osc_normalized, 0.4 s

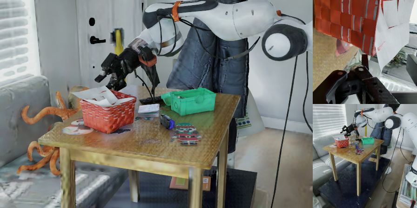R 846 38 103, 38 82 -43, 7 44 89, 51. Camera 300 1217 486, 27 -90 -33, -96 -29 0

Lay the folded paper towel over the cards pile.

[0.000, 0.000, 0.000, 0.000, 0.000, 0.000, -0.14]
